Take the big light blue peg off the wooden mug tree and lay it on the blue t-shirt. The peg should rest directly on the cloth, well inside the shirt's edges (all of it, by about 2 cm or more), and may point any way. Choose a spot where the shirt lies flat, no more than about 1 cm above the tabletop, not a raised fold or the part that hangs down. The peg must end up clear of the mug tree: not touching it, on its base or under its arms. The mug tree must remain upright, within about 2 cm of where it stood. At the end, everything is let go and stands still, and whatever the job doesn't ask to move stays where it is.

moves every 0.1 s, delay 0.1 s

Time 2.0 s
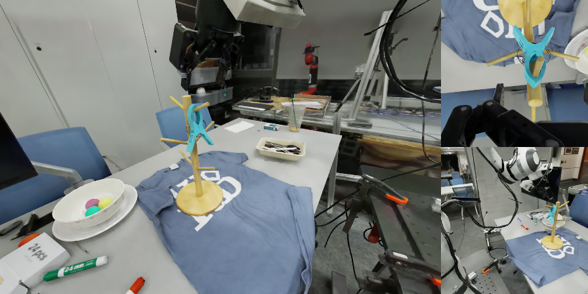C527 R488508340467587536426500433089e617412291

R497497504
R498498503
hold
hold
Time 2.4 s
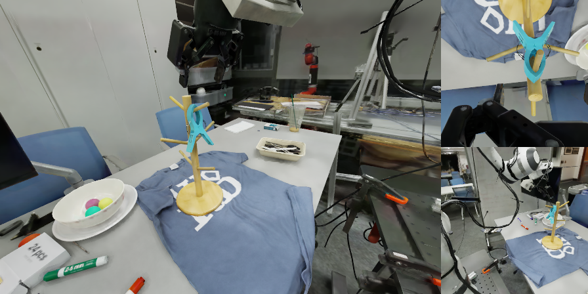C527 R487507341467587538425500434089e617412291

hold
hold
hold
hold
R499507502500500500479
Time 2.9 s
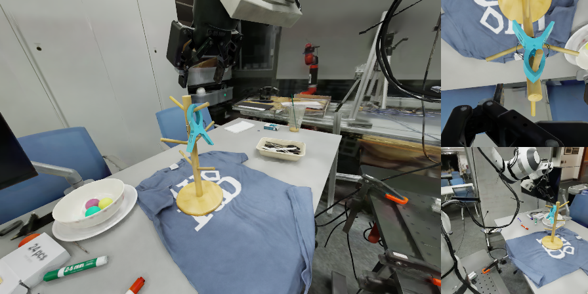C527 R487507341467587537425500434089e616412292

R497514504500500500479
R492528509500499500483
R486539513499499501494
R481544516
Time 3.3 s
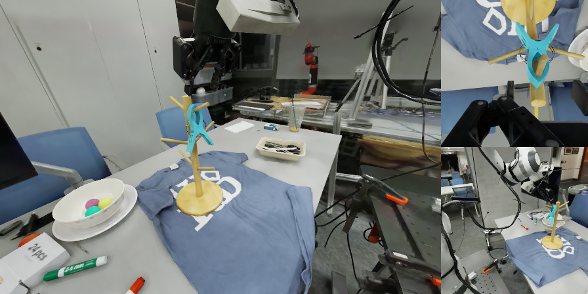C527 R487512343469587539425502434067e613413295

R479545517
R481536514
R483526511
R487513505499499502460
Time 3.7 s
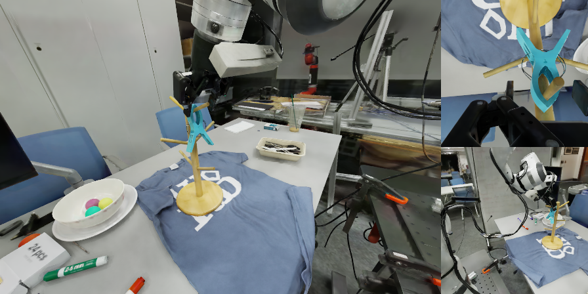C527 R483523347469587538425502434068e607416301

R491504502500499502460
R494500499500499502460
R496498498500499502460
R497499497500499502460
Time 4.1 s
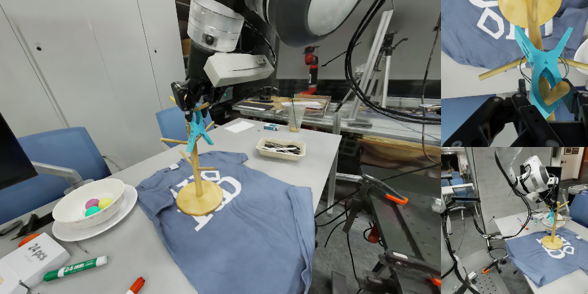C527 R481525348468587538425501434039e604418304

R498500497500499501466
R501496499500499501466
R503492500499499501466
R503489499
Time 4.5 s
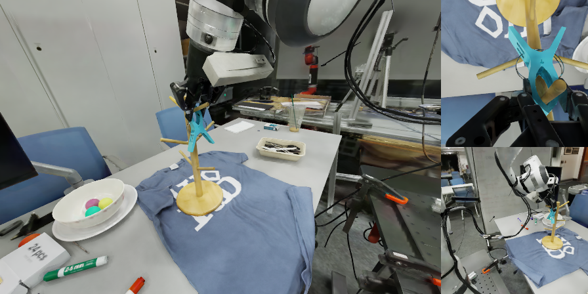C527 R481525348468587538425501434034e604418304

R503486497
R503488497
R503490497
R504493497
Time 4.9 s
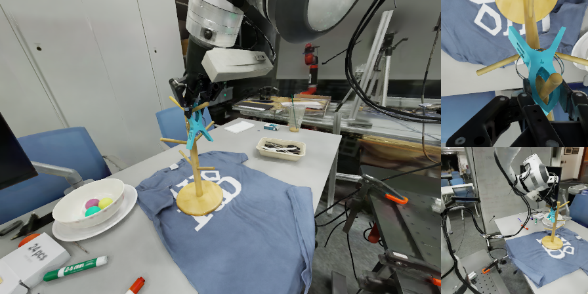C527 R480523348467586538425500434034e605418303

R504495497
R504495497
R504495497
R504495497
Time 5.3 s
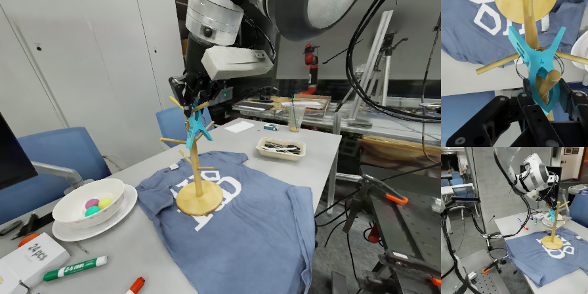C527 R480522348466587537425499434034e605417303

R504497498
R505499498
R505501498
R504502499
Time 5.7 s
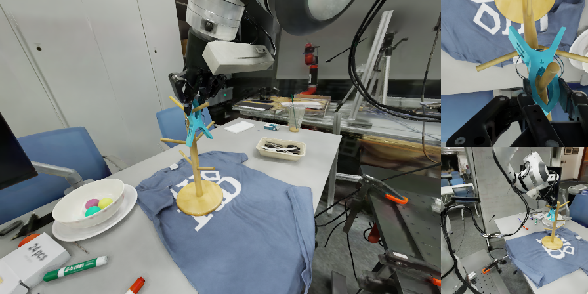C527 R480521348466587537426499433034e606417302

R502502499
hold
hold
hold
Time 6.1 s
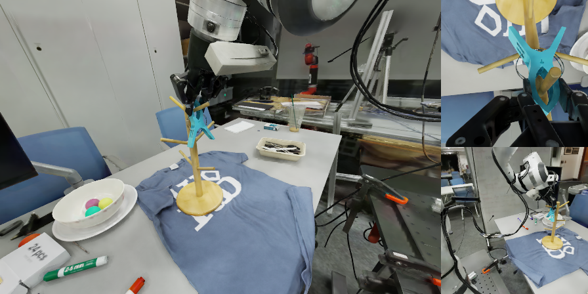C527 R481522347467587537426500433034e606417302

hold
R504498498
R509495495
R517491488
R523487482
R528484477
R532482474
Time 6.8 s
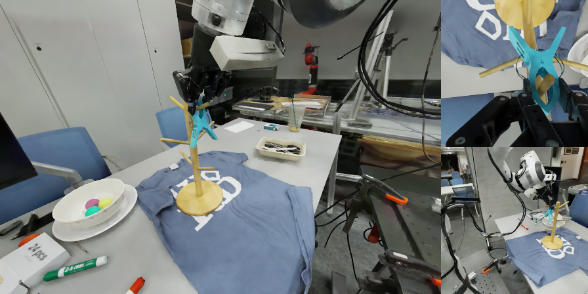C527 R484520343467587536425499433034e610415298

R533481472
R534481471
R542488466497503499490
R550496461492506498490
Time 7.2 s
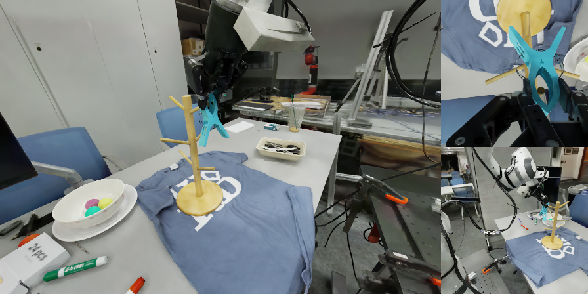C527 R492515335467587535425498434034e618412290

R553516463483511496490
R552532467476514495490
R542545478471517494490
R532552486468518494490
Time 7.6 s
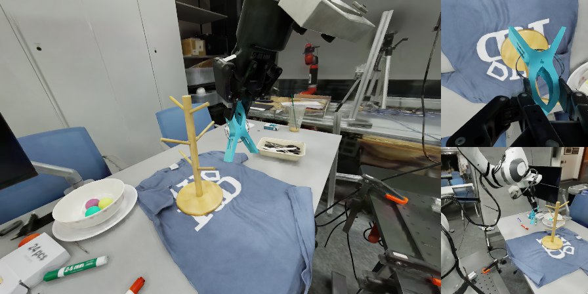C527 R507521323474594522418490444033e626410283

R521554493467518494490
R512555495467518494490
R505557498466518493490
R500557499466518493490
